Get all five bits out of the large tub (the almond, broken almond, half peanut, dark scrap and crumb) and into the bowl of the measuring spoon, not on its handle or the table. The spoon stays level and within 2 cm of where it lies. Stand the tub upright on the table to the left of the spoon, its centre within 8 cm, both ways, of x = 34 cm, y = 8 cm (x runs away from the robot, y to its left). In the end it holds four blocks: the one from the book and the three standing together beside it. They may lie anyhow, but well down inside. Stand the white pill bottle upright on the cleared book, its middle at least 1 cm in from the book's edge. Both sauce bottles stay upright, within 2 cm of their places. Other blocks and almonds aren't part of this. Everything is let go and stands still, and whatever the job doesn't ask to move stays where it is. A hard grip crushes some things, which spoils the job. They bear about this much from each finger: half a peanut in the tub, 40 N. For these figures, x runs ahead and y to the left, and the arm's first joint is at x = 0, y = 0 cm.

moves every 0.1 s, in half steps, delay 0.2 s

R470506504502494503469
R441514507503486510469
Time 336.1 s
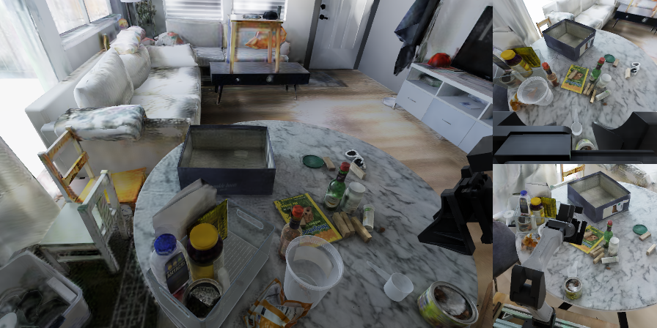C538 R589587320454568557578501562073

R442514509502488508481
R428530508501484509500
R419542509498480508500
R405548508499476510500
R421548505497480507500
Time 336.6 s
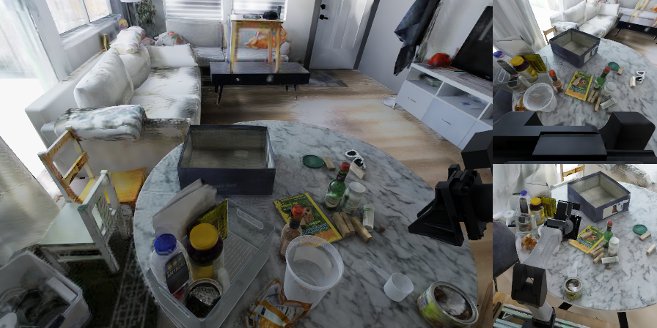C538 R581585322447562558575502566043

R420552503498480508500
R418554503498478508500
R410560502498476508500
R425562499496478505500
R440566497498480504500
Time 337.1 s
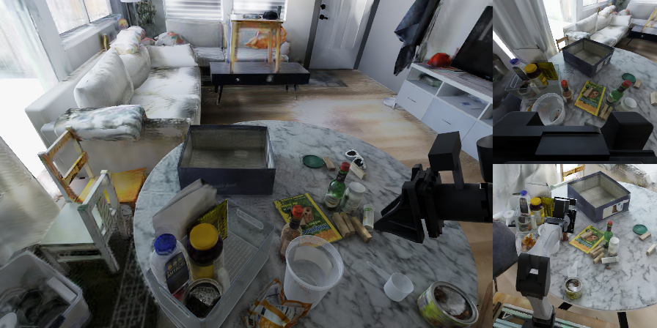C538 R566588324436555553567505574042

R454562497498482504500
R460566496499482503500
R464568494497482499500
R471568490496484498500
R475564489495486496500
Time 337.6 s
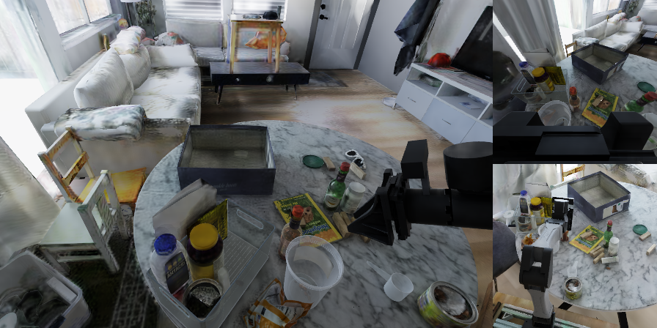C538 R556592326428550549560508580042

R479562489495486496500
R481564488495488496500
R483566487494488494500
R485568486495488491500
R487564487495490491500
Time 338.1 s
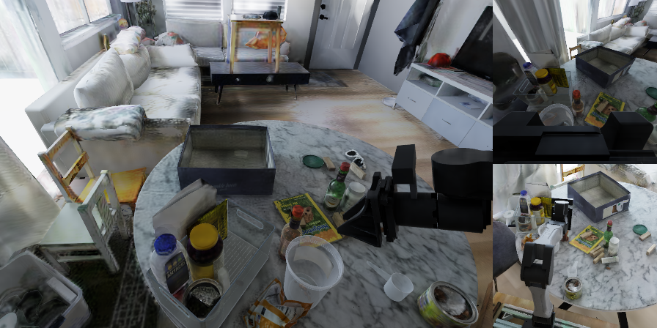C538 R552594326424546546556508583042

R493560485494492490500
R498558485492492491500
R501558486492492491500
R501560486491492489500
R502560487491494489500
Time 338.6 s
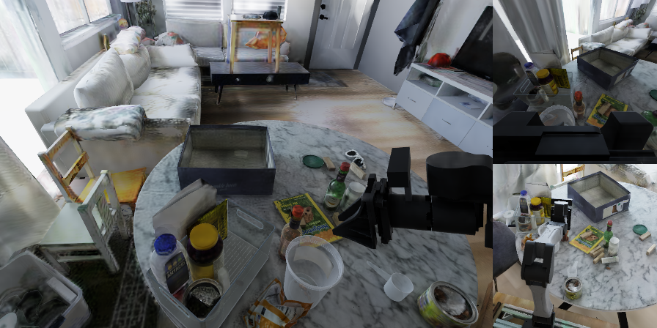C538 R550595326423545545554508584042

R503554489491496489500
R504536491495496491500
R501512495
R500498496
hold
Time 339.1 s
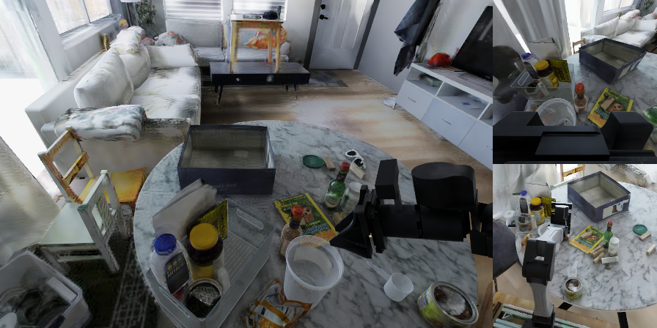C538 R550603325424550542552509585042

hold
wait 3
R492508502
R483518506
R474530511
R469534518
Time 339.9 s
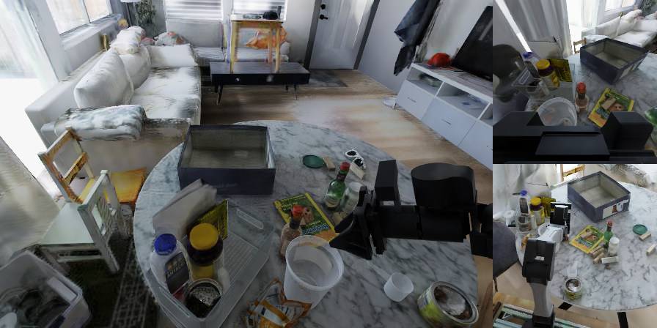C538 R550603325424550541551509585042

R468524524503504505500
R473502525507504508500
R473490525508504509500
R474488527509504511500
R473490525508504509500
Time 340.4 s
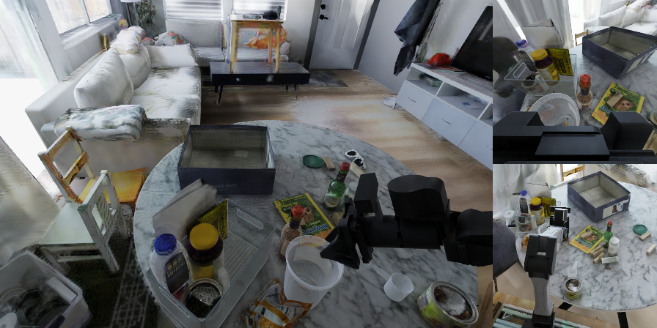C538 R547612324425555538550510586042

R473494525508504509500
R473492525507504508500
R472490526508506509500
R473486525508506509500
R476480526508506509500
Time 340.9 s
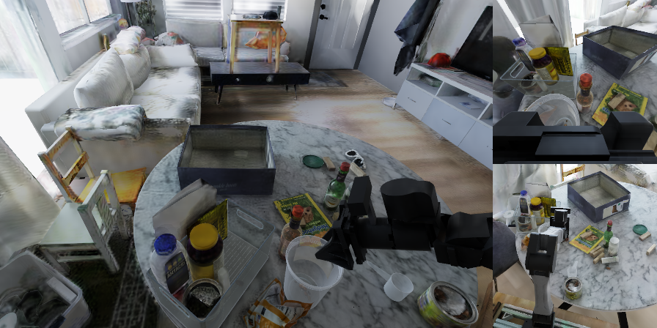C538 R545615325425554538550509586042

R480478526508506509500
R482476525508506509500
R484476524508506509500
R486478523507506508500
R486478523507506508500
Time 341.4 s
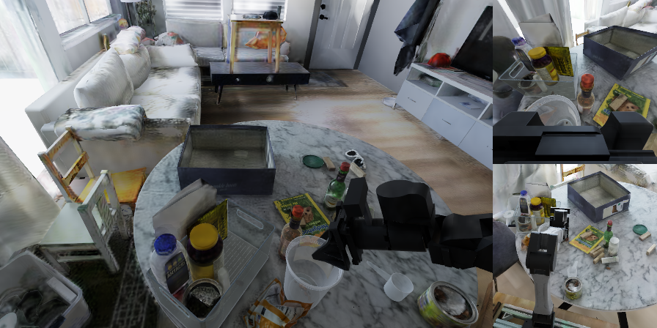C538 R544616325425554537550509586042

R486480520505506509500
R491486517503506505500
R497494511
R501500506
R504502502
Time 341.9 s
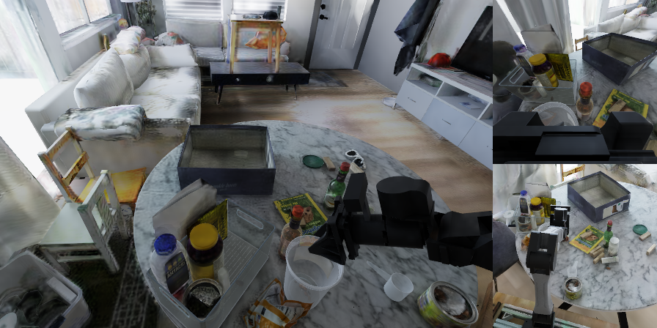C538 R541613328423550540550509586042

R504504500
R504504500
R503504498
R502504499
R501504497
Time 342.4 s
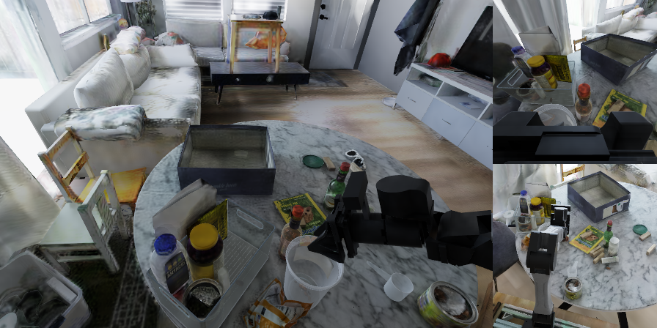C538 R541613328423550541551509585042

R502504499
hold
R502502499
R502502499500498500460
R501502497500498500460
R501502497500498500472
R500502496500498500493
R501502497500498500495
R501502497500498500495
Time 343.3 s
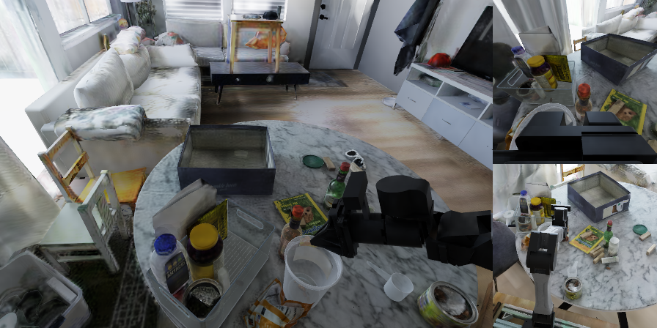C538 R541613328423550541551509585005

R501502497500500500495
R501502497
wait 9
R503502498
R503502498
R503502498
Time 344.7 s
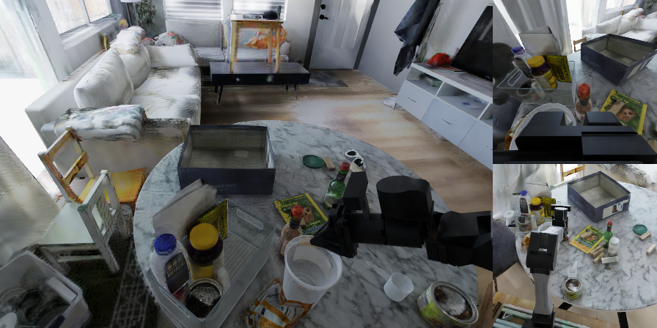C538 R541613328423549541551509585005

R506472494504500502495
R509444492507498508495
R509426492509490495495
R507412496513482483495
R506402499518476471495
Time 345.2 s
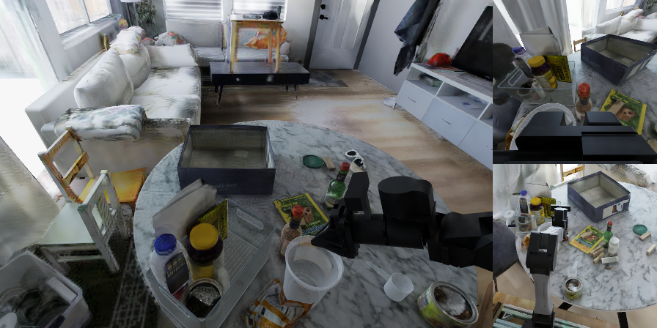C538 R542613328423549541551509585005

R509398499520470467495
R525422492519468461495
R542452484517468455495
R558482479516468449495
R565492480518468448495
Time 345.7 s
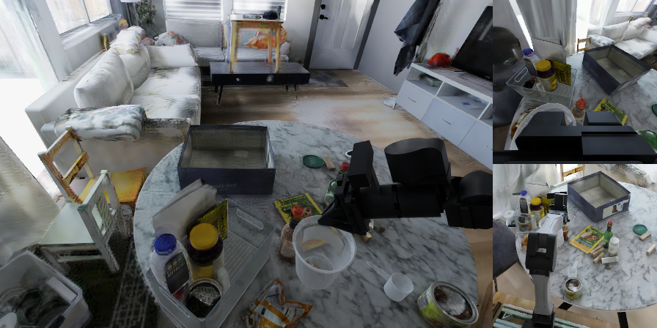C538 R542597330426555539543494590005

R568494485520468448495
R569490491524470451495
R568486497529472455495
R567480499533472457495
R568472501536472460495
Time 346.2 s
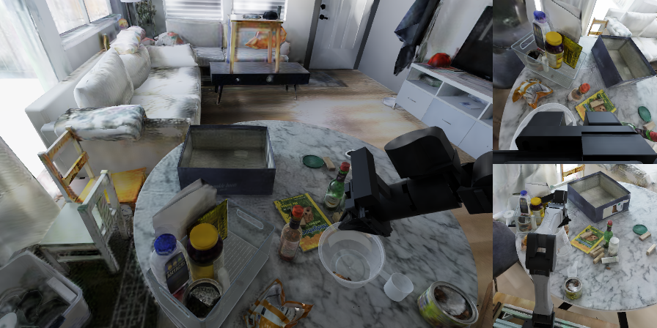C538 R554598327439573531519475595005

R569468498539472460495
R573472498540474462495
R573478498542474461495
R573482501542476461495
R570482505543478463495
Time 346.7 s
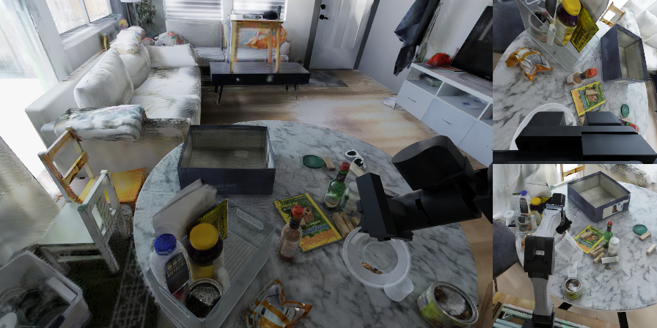C538 R565599327453581536496457590005

R566480509547478465495
R562476514550480467495
R555474518553480471495
R547472521555482474495
R528464523545486485495
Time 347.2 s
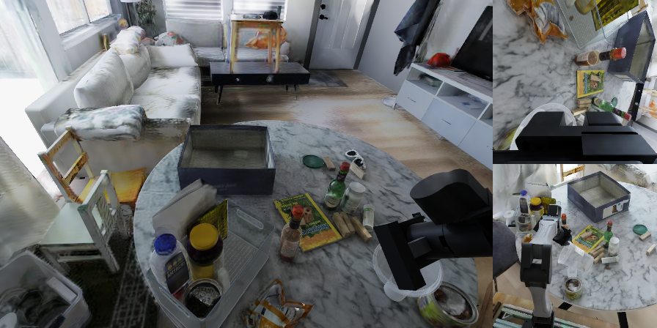C538 R580605325469583546471446579005

R519466524544490488495
R510466524542490491495
R512472521540492492495
R509470518534494494495
R500466519531496498495
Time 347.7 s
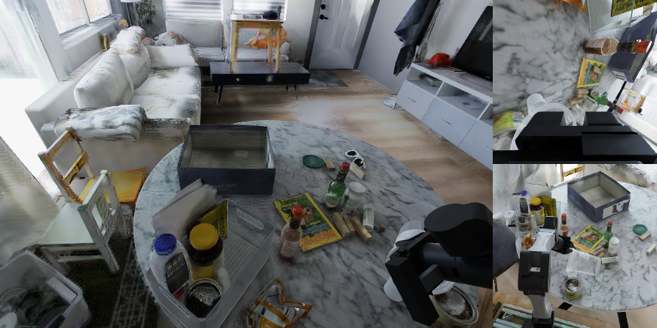C538 R588608325476578559455438564005

R492464519529496499495
R490470515529496499495
R492474514527498498495
R494476513527498498495
R492474514523498500495
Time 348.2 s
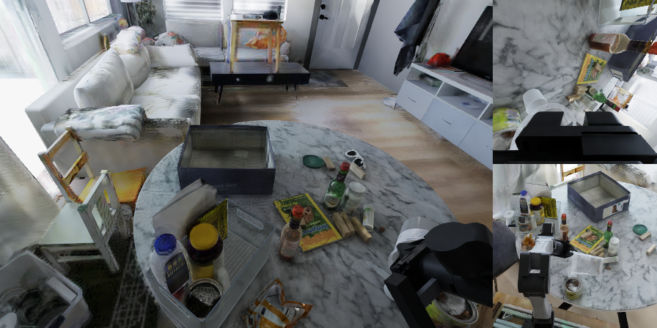C538 R589610326479573565450435556005

R492472514519498500495
R491470512515500502495
R490470511514500503495
R492472510511500503495
R492476507510500501495
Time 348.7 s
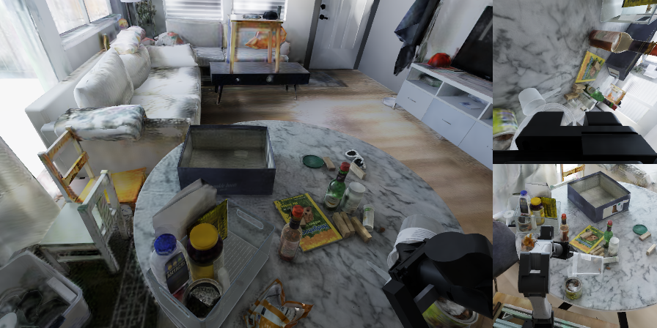C538 R589611326480568571448432551005

R494478506510500501495
R494478506508500502495
R494482506
R498486504
R497488502
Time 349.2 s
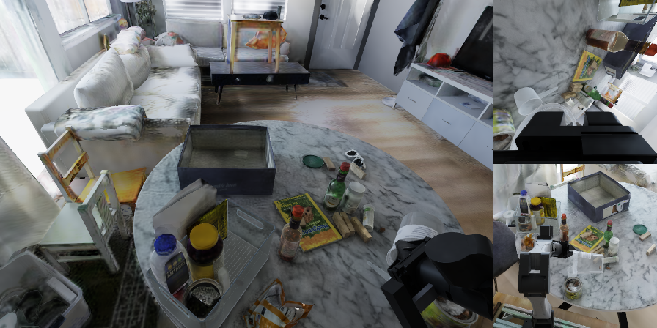C538 R589609327480566573447430549005

R497490502
R497490502
R497492502
R497492502
R497492502
R497492502
R497494502
R497496502
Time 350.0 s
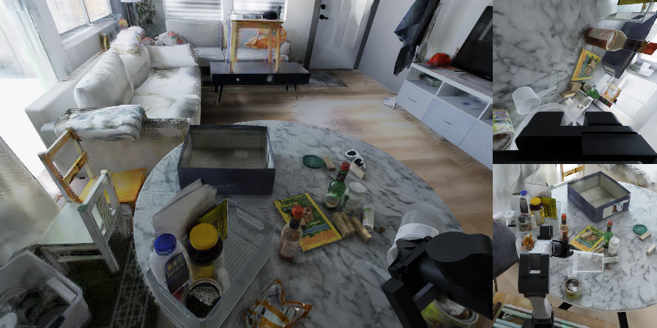C538 R589608327480565574448429548005

hold
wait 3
R499504498501502497495
R501506497502504496495
R500508496506508494495
R501514495509512492495
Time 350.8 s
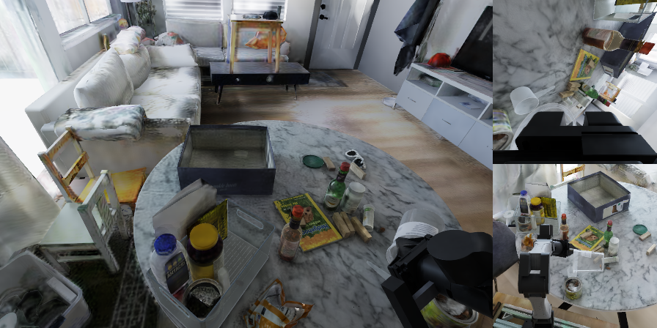C538 R588607328480564574448429547005

R502520496510514489495
R503526498510516489495
R505526497507514489495
R505520497508512490495
R503516498507510491495
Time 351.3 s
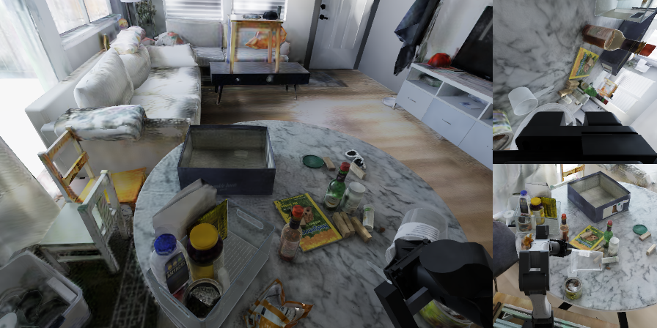C538 R587607326484560578447428545005

R503516498507510491495
R502518496505508492495
R502518496505508492495
R502518496505506492495
R502520496507508491495
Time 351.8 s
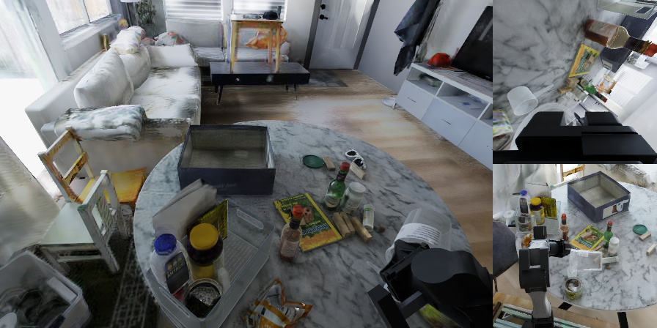C538 R587607326489557582446428543005

R501520495505506490495
R501522495505506490495
R502522496504506491495
R504522495504506491495
R504522495504506491495
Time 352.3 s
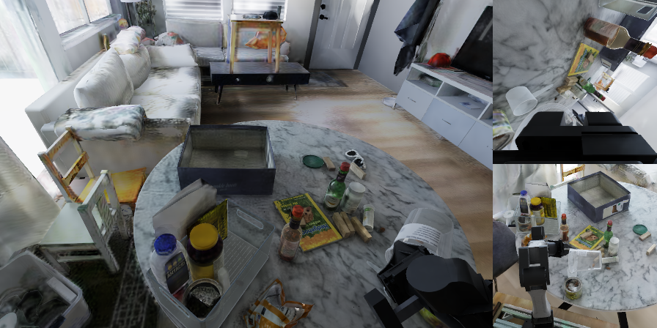C538 R586607325491554584444427540005

R501522495505506490495
R501522495505506490495
R501522495505506490495
R503520493505506490495
R504520495507506491495
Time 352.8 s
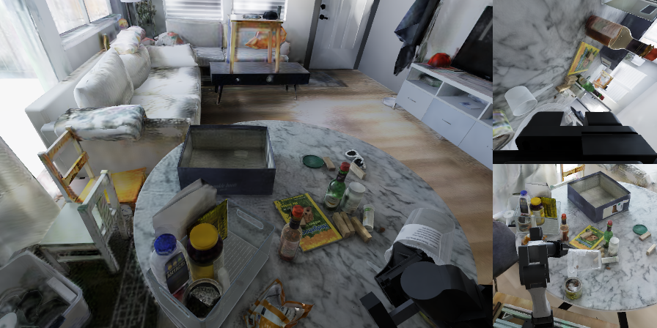C538 R586607325493551586443428539005

R501520495505506490495
R501522495505506490495
R502522492507506489495
R500518493507506489495
R500516493509504488495
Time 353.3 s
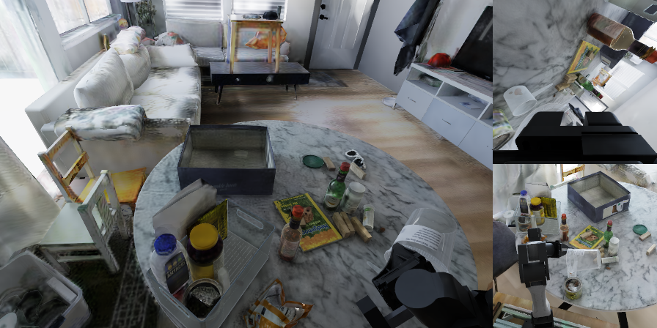C538 R585607324496548588441428536005

R500516493511504487495
R499514491512504486495
R499516491511504484495
R503518493509504483495
R506518494505504485495
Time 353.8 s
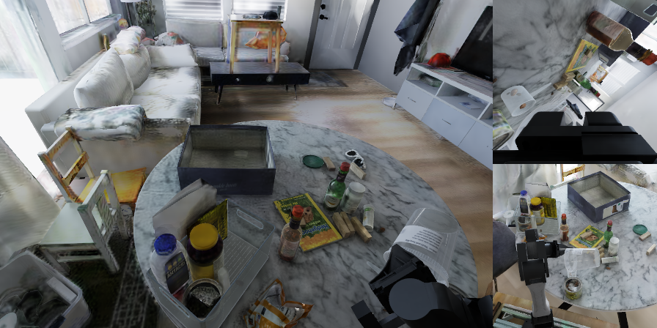C538 R584606323498543590439428533005

R507518496502502487495
R505518497500502488495
R505520497500502488495
R505520497500502488495
R503518498499500491495
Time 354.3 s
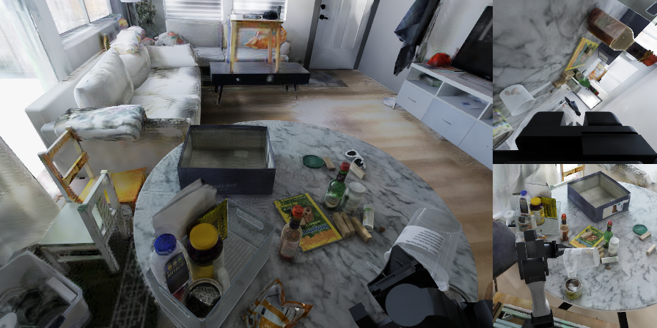C538 R584606322500539592438428531005

R503512498499500494495
R503506498
R503506498
R503506498
R504506500
R504506500
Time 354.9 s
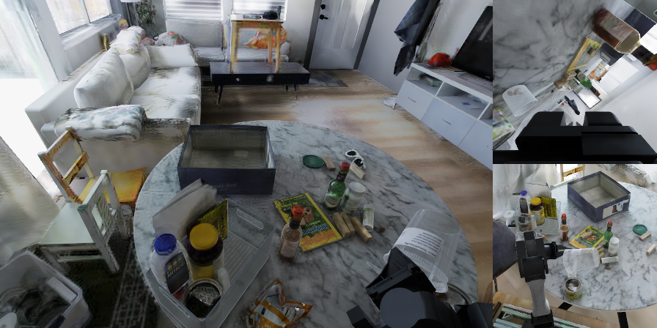C538 R584608322502539592435430531005

R504506500
R504506500
R504504500
R504504500
R504504500
R504504500
R504504500
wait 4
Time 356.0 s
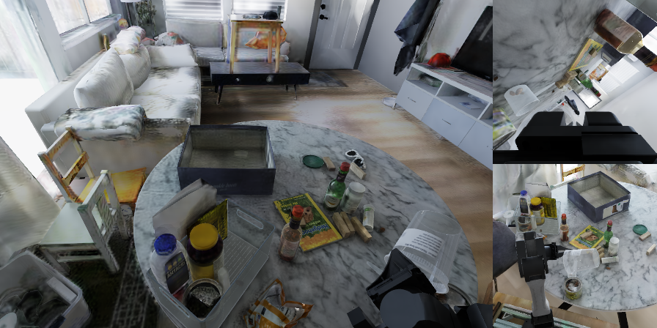C538 R584609322502540592435431531005

R486472504503500510495
R475444508508500521495
R472426508497500530495
R472408508488502538495
R472412503475502548495
R474428499465504551495
R475458497456504547495
R474478492451504543495
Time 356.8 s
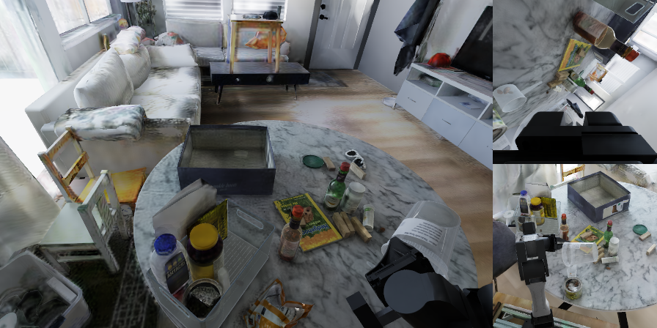C538 R580598323497544590444425535005

R469488488450504544495
R464494487448504545495
R460500487449506547495
R457508486448506545495
R453514484448506545495
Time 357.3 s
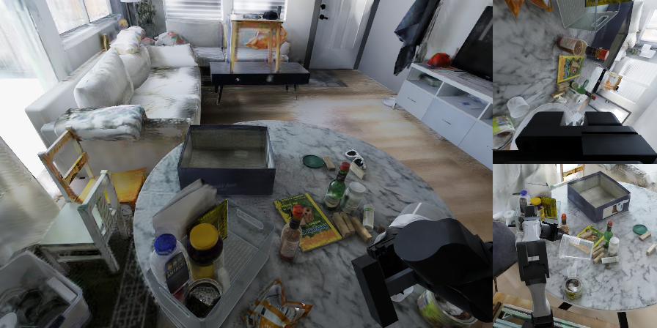C538 R574592323487562577464425555005

R450512483448506545495
R448508482450508549495
R446504483451508550495
R445504482454508551495
R443502483454508551495
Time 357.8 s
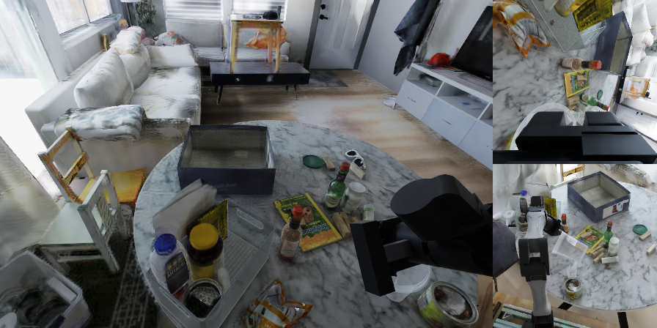C538 R569594322476576561481435573005

R440502482455508553495
R437498484456508554495
R434496488458508558495
R428494492461510563495
R427496495462510565495
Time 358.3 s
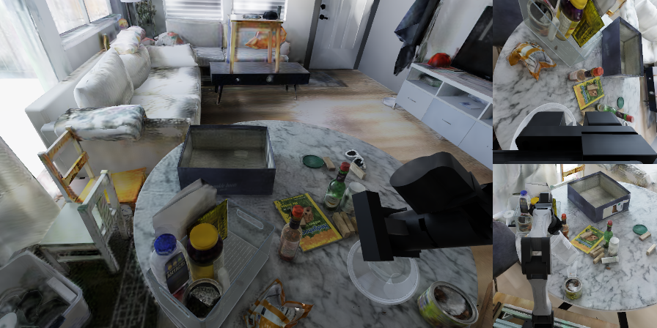C538 R563598320460582541501456590005

R432504492464510564495
R438506490464508564495
R441498491465508565495
R443486494469510570495
R443472499474510574495
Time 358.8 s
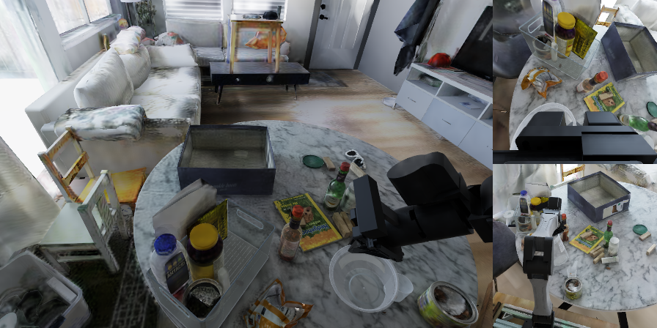C538 R557606318442577527518480596005

R448466499479510571495
R455474494480506561495
R459480494484502551495
R468476493489500539495
R475478494493498527495
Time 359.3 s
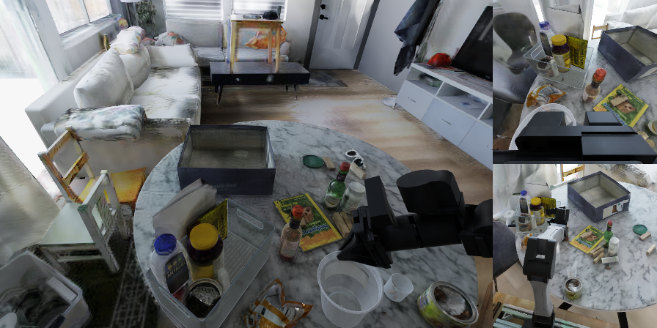C538 R553611319425562523529500596005

R483482494495498519495
R486488497498498515495
R486494497498498513495
R489498497497498511495
R491502496496498509495
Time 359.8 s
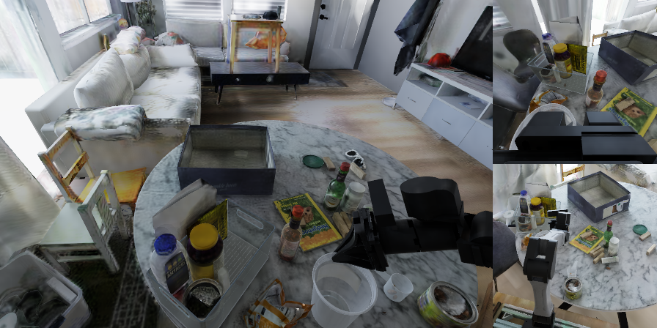C538 R550612318418553522530507595005

R492500498496498509495
R493500497497498507495
R493500497497498507495
R493500497496498505495
R493500497496498505495
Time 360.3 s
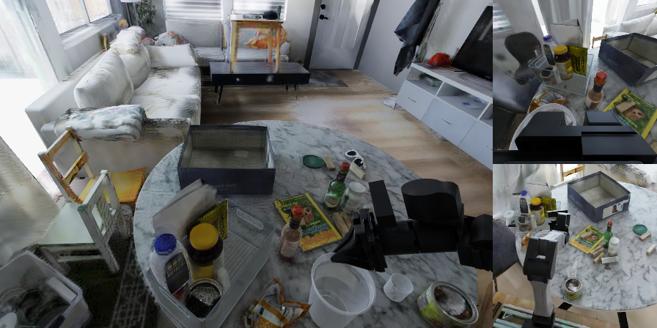C538 R550612318417551522530507595005

R496500498496498505495
R495500496496498505495
R496500498496498505495
hold
hold
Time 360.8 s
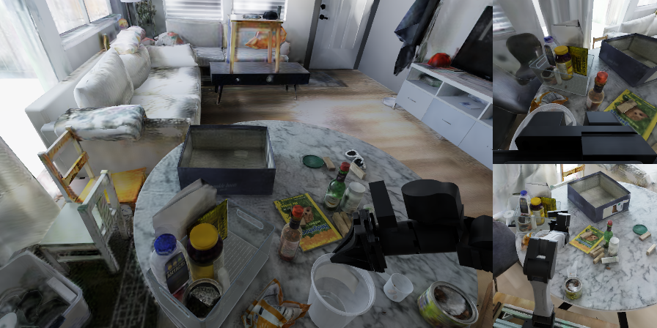C538 R549613318416550521529508595005

hold
hold
hold
hold
R498498501501502502520
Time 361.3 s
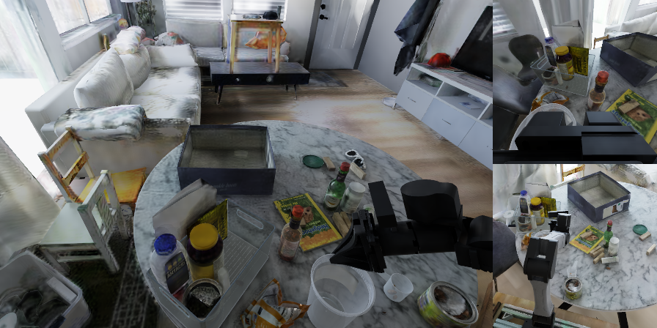C538 R549613318415550520528510595005

R498498501501502502520
R499498503502500499518
R499496503
R499496503
R499496503
R499494503
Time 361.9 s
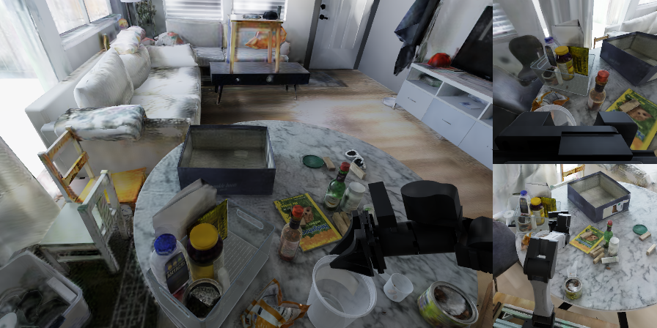C538 R549613317415549520529511595024

R499496503
R499464503
R499434503
R499400503497512490500
R504376500489522481500
R525370492483532471500
R545382478477538465500
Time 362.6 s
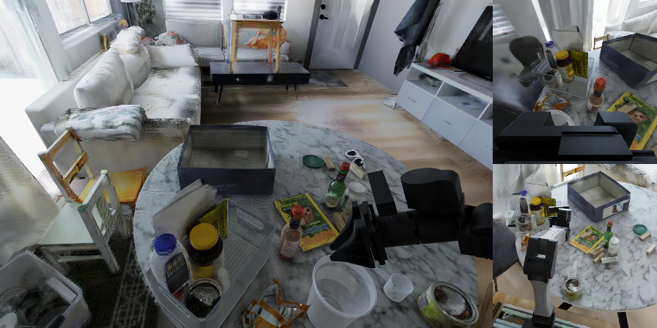C538 R548605319417552520530511595024

R580454462470540457491
R606522451466542451491
R604558452468536454500
R599564455473534458500
R589562458478532467500
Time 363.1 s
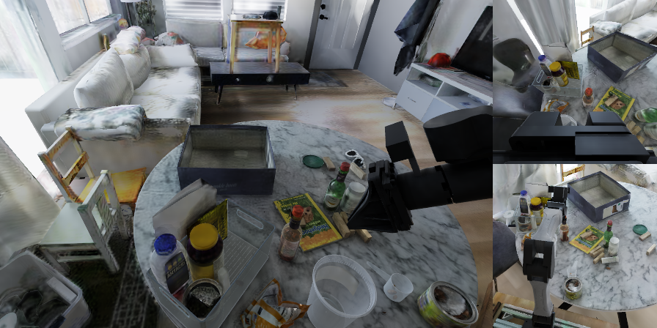C538 R552587318430565529549514586013

R578554463484530473500
R573554466484530473500
R569554471486532473500
R561548473488530477500
R564554471487530475500
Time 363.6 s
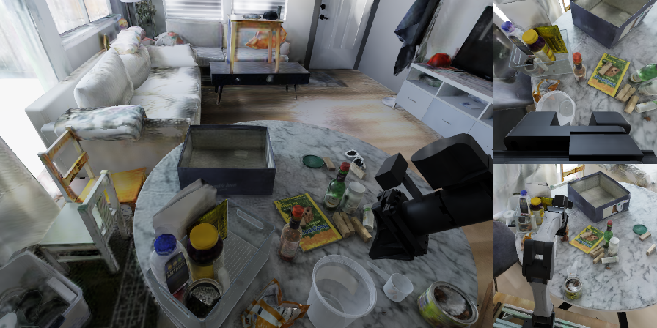C538 R564599313448581527563515576016

R562558472489530474500
R557552475490528476500
R557560475489530474500
R554566477488532472500
R550568479488530472500
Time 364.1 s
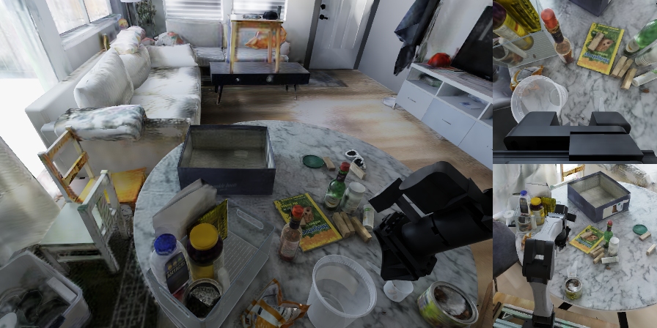C538 R575612309466591525577511563016

R545576482485528472500
R541578483486526473500
R537572485488524477500
R532562488492520479500
R522538494498514485500
